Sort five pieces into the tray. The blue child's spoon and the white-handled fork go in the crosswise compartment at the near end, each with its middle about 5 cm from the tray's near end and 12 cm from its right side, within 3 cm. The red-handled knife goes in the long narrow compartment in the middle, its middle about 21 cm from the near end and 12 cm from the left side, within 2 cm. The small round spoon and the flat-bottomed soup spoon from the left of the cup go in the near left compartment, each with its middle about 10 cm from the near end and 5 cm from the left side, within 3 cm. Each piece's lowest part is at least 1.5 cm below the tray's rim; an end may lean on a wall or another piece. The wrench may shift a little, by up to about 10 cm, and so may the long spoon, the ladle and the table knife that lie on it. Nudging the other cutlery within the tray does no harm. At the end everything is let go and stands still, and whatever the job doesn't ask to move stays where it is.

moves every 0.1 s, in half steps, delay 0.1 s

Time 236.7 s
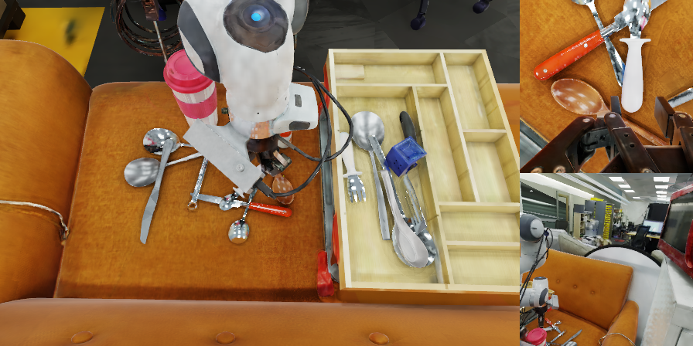C563 R499646330500600505427496568037e482479361

R500494500
R500494503
R500494503
R500494503
R500494503
R500496503
R500496503
R500496503
R500496503
R500496503
R498496504
R498496504
R498496504
R498498504
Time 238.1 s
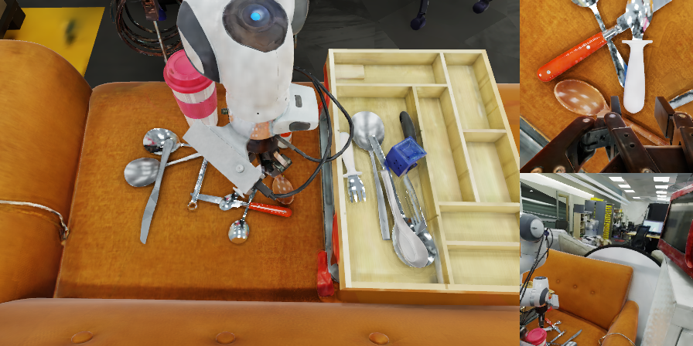C563 R499646329500600505427497568037e482479361

hold
hold
hold
hold
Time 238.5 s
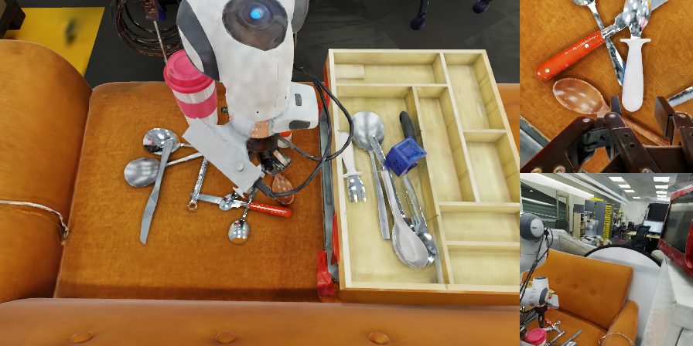C563 R499646330500600505427496568037e482479361

hold
R499506501
R499512501500498500500
R497518503
R497518503
R497524503
R497530503
R499532501
R499536499
R499538496
R500540492
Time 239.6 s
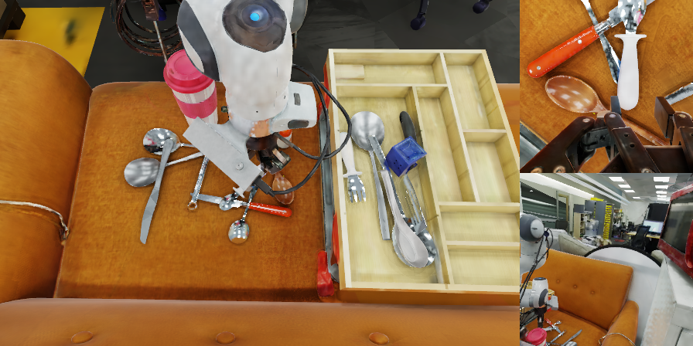C563 R498647332500600506427496568037e482480361

R501542489
R501544486
R501544486
R501544486
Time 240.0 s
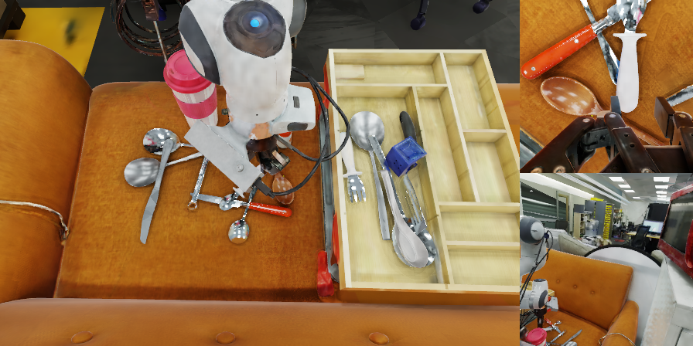C563 R498649332500600507427495568037e482482361

R502544487
R501544489
R501542489
R502540487
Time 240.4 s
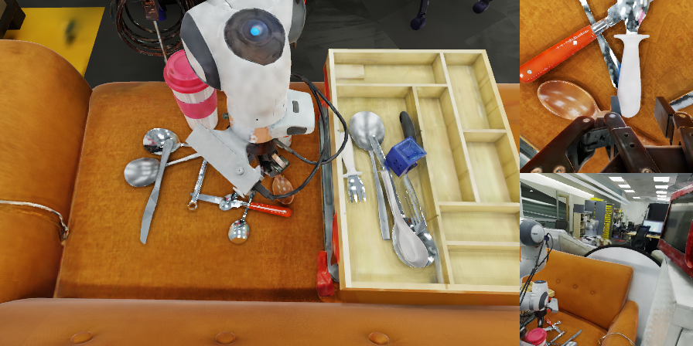C563 R498652332500600507427495568037e482484361

R501538486
R501536486
R502536487
R501536489
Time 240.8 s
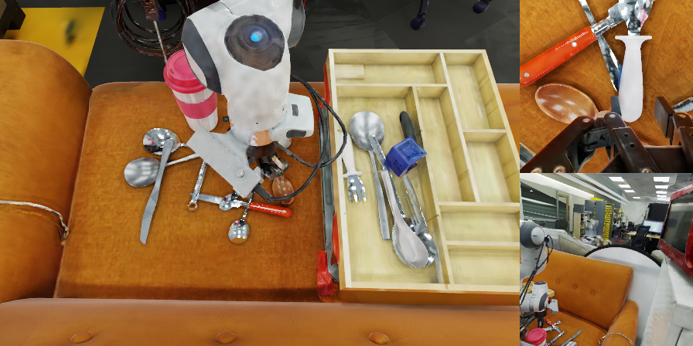C563 R498654332500600506427495569037e482486361

R501536489
R501536489
R501536489
R500536492
